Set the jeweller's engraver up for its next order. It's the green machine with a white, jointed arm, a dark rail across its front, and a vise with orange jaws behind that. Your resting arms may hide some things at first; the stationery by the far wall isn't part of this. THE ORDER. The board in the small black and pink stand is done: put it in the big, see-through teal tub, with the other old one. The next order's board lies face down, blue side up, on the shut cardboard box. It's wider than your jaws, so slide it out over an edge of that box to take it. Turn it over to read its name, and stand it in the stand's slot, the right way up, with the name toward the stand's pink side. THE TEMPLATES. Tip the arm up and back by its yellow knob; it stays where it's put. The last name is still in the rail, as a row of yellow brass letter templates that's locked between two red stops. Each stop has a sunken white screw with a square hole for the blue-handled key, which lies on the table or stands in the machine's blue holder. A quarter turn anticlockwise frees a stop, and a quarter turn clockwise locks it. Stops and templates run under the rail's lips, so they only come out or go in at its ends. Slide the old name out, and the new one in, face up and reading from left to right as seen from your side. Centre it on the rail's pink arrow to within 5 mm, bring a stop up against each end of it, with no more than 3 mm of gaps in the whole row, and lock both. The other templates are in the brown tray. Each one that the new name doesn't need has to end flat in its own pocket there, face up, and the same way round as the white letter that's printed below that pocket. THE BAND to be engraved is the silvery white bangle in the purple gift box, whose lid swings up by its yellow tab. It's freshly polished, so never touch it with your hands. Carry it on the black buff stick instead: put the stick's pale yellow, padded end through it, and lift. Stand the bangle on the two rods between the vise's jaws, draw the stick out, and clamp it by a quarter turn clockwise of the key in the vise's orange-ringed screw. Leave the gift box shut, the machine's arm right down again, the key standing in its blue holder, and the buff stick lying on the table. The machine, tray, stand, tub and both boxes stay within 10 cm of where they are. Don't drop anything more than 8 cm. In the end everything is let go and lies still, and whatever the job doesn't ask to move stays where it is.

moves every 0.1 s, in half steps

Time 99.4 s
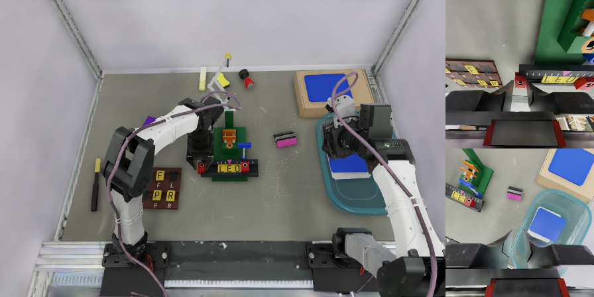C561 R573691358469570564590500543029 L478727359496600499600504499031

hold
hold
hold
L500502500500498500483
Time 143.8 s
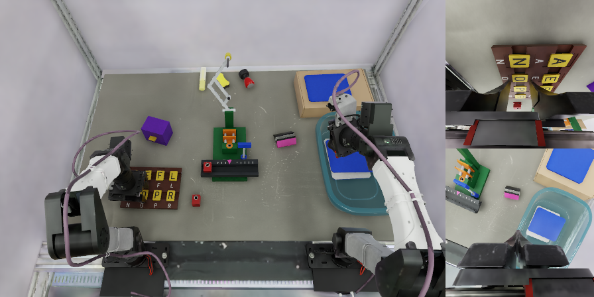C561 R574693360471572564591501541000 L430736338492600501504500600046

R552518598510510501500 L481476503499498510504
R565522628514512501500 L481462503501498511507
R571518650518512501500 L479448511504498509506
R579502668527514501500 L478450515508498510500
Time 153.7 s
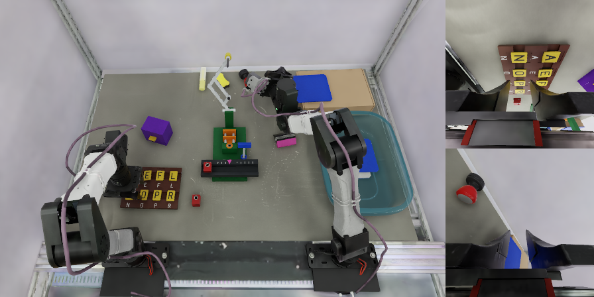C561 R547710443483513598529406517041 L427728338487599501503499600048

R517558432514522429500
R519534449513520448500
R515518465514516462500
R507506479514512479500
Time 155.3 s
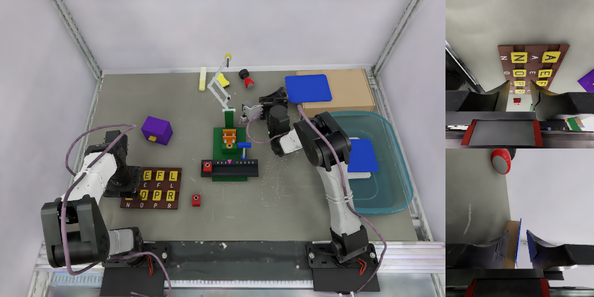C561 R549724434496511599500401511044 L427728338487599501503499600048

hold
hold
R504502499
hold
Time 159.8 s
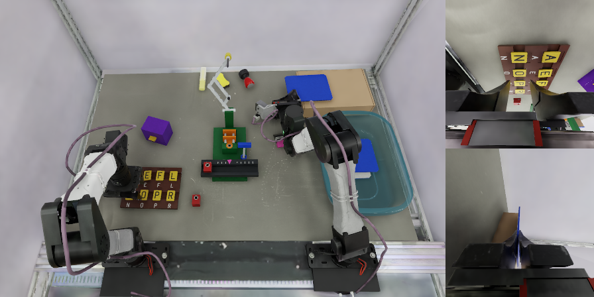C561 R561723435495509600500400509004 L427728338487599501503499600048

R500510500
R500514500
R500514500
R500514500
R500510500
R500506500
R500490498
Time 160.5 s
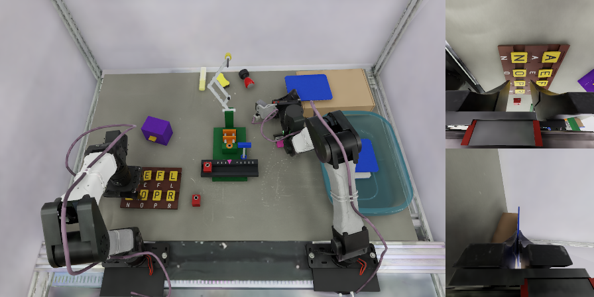C561 R561723435495509600500400509003 L427728338487599501503499600048

R500474498
R499440498498498501497
R499410496
R489360495514490518497
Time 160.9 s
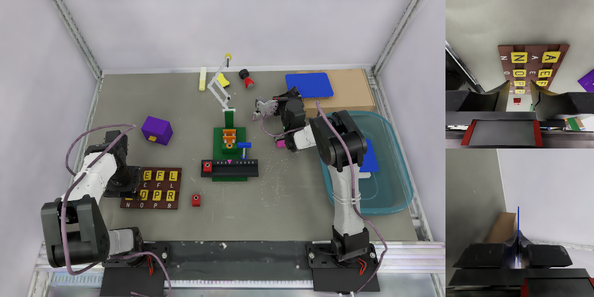C561 R561719435496513599499401513003 L427728338487599501503499600048

R481324493527482532497
R471302491534474546497
R468300490538470553497
R463304484536466554497
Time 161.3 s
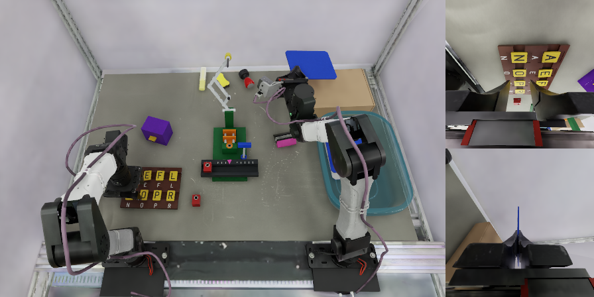C561 R558689435485496599519402499003 L427728338487599501503499600048

R459300481537462557497
R456292470537458557497
R457282456537454557497
R457282440535450556497
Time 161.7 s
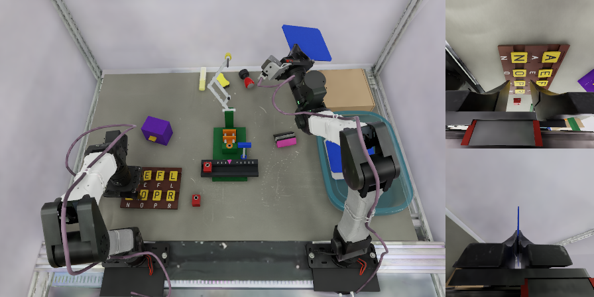C561 R552662431472476593546412491003 L427728338487599501503499600048

R456286427534446554497
R454298412528440552497
R450310403525436550497
R446326387517428548497
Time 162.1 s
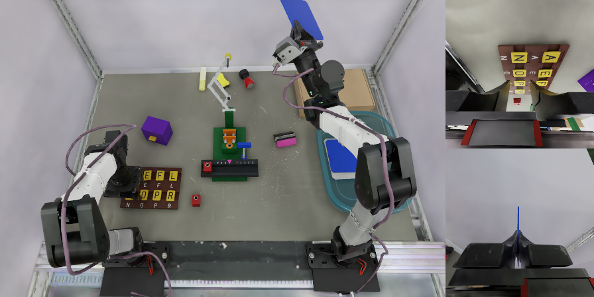C561 R546632420459455579569428495003 L427728338487599501503499600048

R440336378513424545497
R434364368504416540497
R427388364495412536497
R420428368484408531497
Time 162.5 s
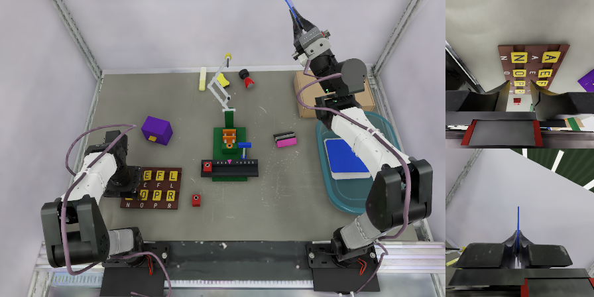C561 R539611401444443559580443521003 L427728338487599501503499600048

R416456376475408525497
R406498390460406519497
R402530399451404514497
R401572417438408509497
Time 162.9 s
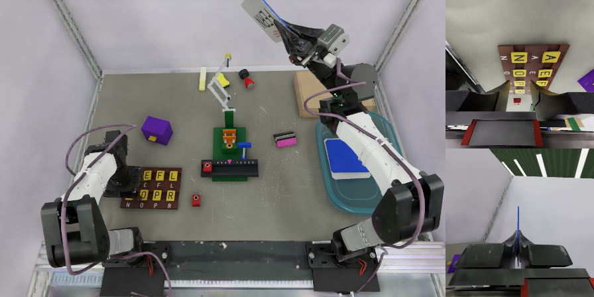C561 R528607385428444541567458561003 L427728338487599501503499600048

R402604432431412503497
R406632445424420499497
R411640453422428497497
R420642465427438496497
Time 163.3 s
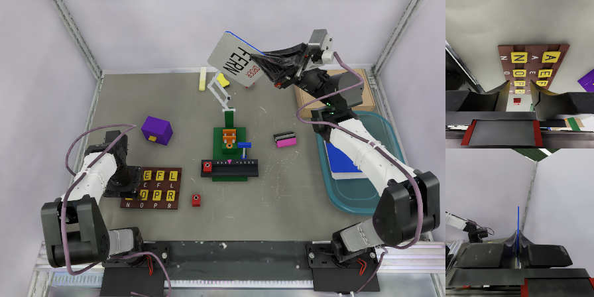C561 R516623376415456529538487591003 L427728338487599501503499600048

R427644478429446495497
R442624485442458494497
R453602488454468495497
R468564488474478498497
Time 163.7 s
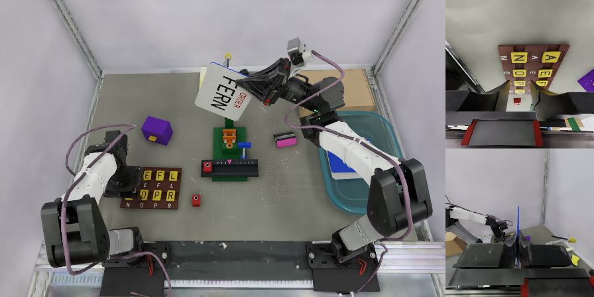C561 R508638374409466523519515597003 L427728338487599501503499600048

R478542490485486500497
R484532496494492500497
R487528501
R487528503
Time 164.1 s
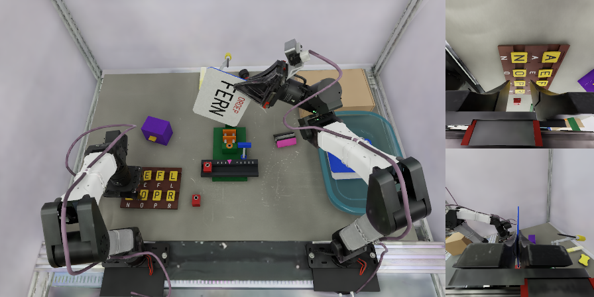C561 R508639372408467521515519597003 L427728338487599501503499600048

R489528503
R489528503
R489528503
R489526503
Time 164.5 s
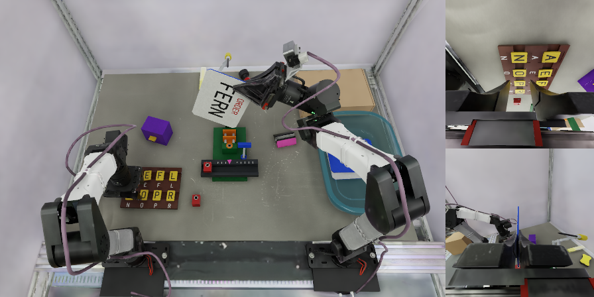C561 R507642373408467521515520597003 L427728338487599501503499600048

R493516502
hold
R500494498
R500494498
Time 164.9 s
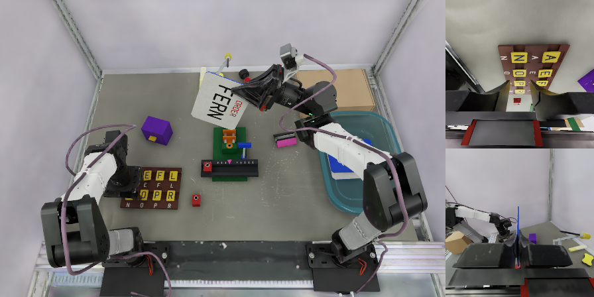C561 R506643373408467520514520597003 L427728338487599501503499600048

R500496500
hold
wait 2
R502498500
R502500500500502498497
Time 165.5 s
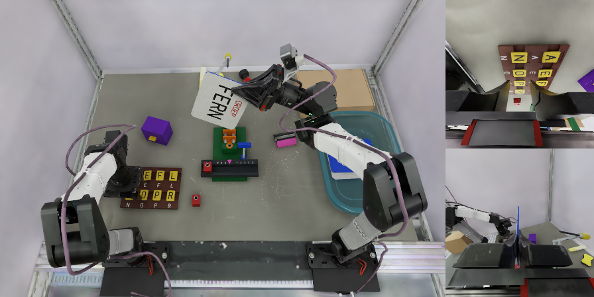C561 R506643373408467520514520597003 L427728338487599501503499600048

R505506503501506490497
R507512504500510484497
R511522505497518472497
R517522504499522465497
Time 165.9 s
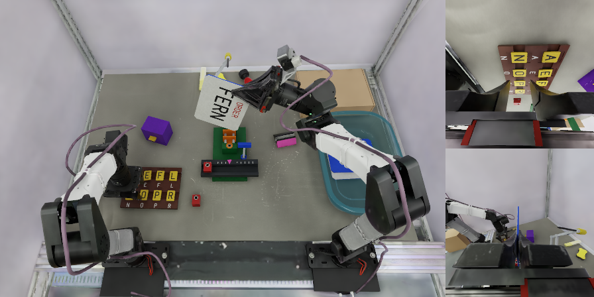C561 R506647374406475524520518596003 L427728338487599501503499600048

R523528506499528454497
R524536512499532448497
R525548517497536439497
R529560518496538433497
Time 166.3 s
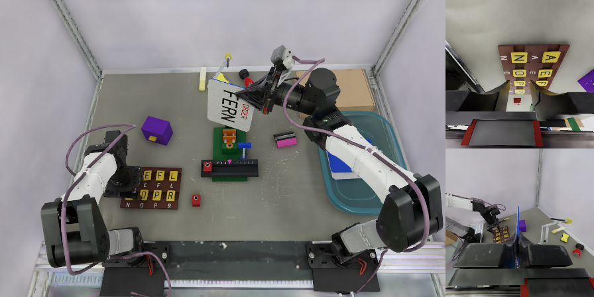C561 R508650374407495536535511593003 L427728338487599501503499600048

R536576519495536422497
R545582518495534414497
R551588517497524404497
R554596516495516398497
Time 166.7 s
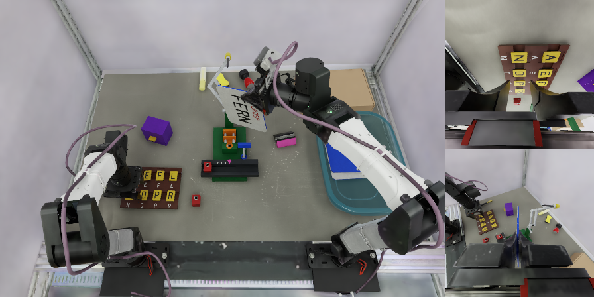C561 R511656377417527549550494587003 L427728338487599501503499600048

R556614516491504390497
R561626511488496385497
R569626505486484385497
R574618500485476387497
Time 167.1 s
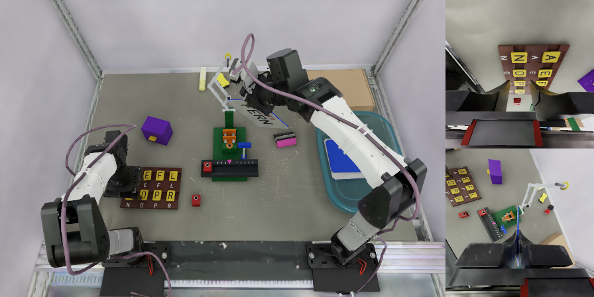C561 R516672381440565546539474588003 L427728338487599501503499600048

R579614499482466392497
R581614498481458396497
R585620497476454405497
R589622498477452412497
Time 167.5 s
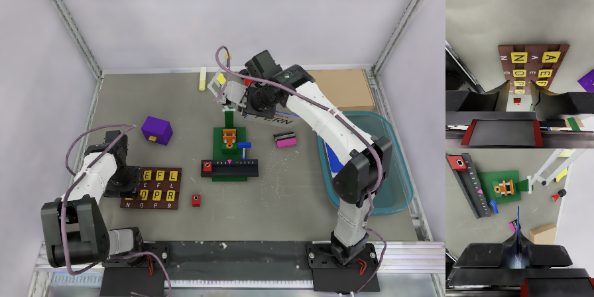C561 R525689383470590531508470595003 L427728338487599501503499600048

R584614501478458431497
R579604507483464446497
R564586510481474462497
R553574511478482472497
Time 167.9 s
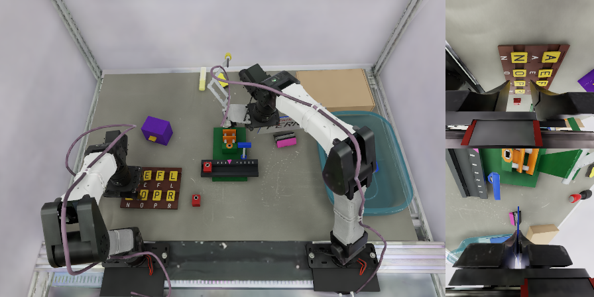C561 R533704383489597520484479596003 L427728338487599501503499600048

R533558517478492482497
R522544512474496487497
R514524510475498492497
R514516503475500494497
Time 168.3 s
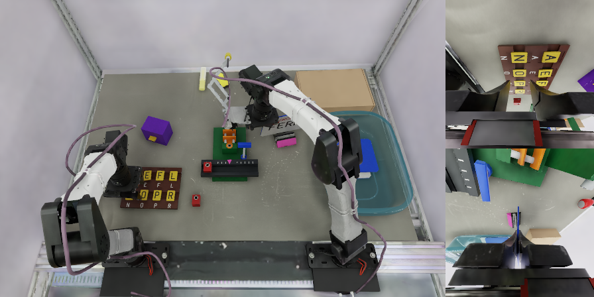C561 R534711388495599513479486597003 L427728338487599501503499600048

R516514494477502494497
R518514484479502495497
R518510480482502498497
R515504481486502499497
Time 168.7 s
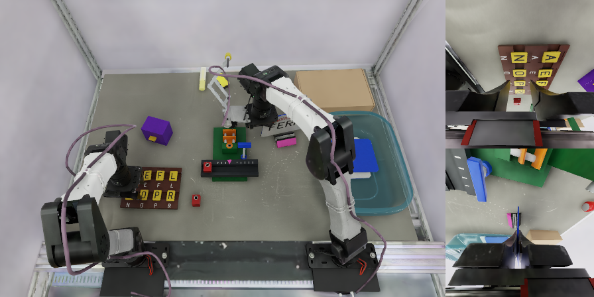C561 R535712388497600508478491597003 L427728338487599501503499600048

R512502485488504499497
R514502487488504499497
R514502487490504499497
R511504488490504499497
